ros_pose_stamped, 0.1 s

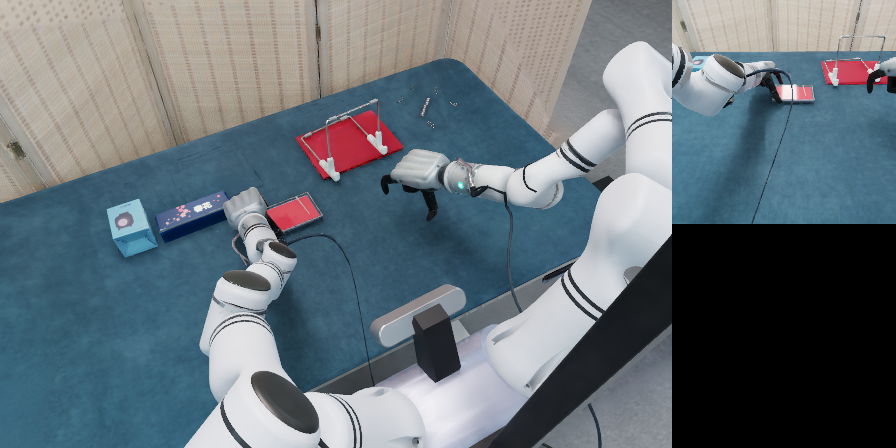R 412 -225 96, -12 28 -95, 92 39 0, 99, tips -23 71 134, -35 159 136, -34 87 88, -48 86 75, -63 84 62. L 557 22 17, -1 -64 -77, 100 -2 0, 77, tips 12 86 128, 28 152 138, 35 91 91, 42 91 65, 60 93 55. Camera -133 231 940, 53 -28 -80, -46 -89 1
right_pose: {position: {x: 0.4117, y: -0.2254, z: 0.0955}, orientation: {x: -0.547, y: -0.823, z: -0.085, w: 0.131}}
right_gripper: {position: 0.0988}
right_thumb: {thumb_x: -0.0231, thumb_y: 0.0713, thumb_z: 0.1336}
right_index: {index_x: -0.0348, index_y: 0.1586, index_z: 0.1361}
right_middle: {middle_x: -0.0341, middle_y: 0.0869, middle_z: 0.0878}
right_ring: {ring_x: -0.0484, ring_y: 0.0861, ring_z: 0.0752}
right_little: {little_x: -0.0633, little_y: 0.0843, little_z: 0.0618}
left_pose: {position: {x: 0.5569, y: 0.0221, z: 0.0167}, orientation: {x: 0.673, y: 0.657, z: -0.242, w: 0.238}}
left_gripper: {position: 0.0766}
left_thumb: {thumb_x: 0.0119, thumb_y: 0.0861, thumb_z: 0.1278}
left_index: {index_x: 0.0285, index_y: 0.1519, index_z: 0.1383}
left_middle: {middle_x: 0.0351, middle_y: 0.0910, middle_z: 0.0908}
left_ring: {ring_x: 0.0422, ring_y: 0.0912, ring_z: 0.0652}
left_little: {little_x: 0.0602, little_y: 0.0931, little_z: 0.0553}

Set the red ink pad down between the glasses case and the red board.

right_pose: {position: {x: 0.4114, y: -0.2252, z: 0.0953}, orientation: {x: -0.546, y: -0.823, z: -0.085, w: 0.131}}
right_gripper: {position: 0.1036}
right_thumb: {thumb_x: -0.0231, thumb_y: 0.0714, thumb_z: 0.1336}
right_index: {index_x: -0.0348, index_y: 0.1584, index_z: 0.1362}
left_pose: {position: {x: 0.5548, y: 0.0195, z: 0.0137}, orientation: {x: 0.674, y: 0.656, z: -0.243, w: 0.238}}
left_gripper: {position: 0.0932}
left_thumb: {thumb_x: 0.0119, thumb_y: 0.0859, thumb_z: 0.1279}
left_index: {index_x: 0.0284, index_y: 0.1524, index_z: 0.1383}
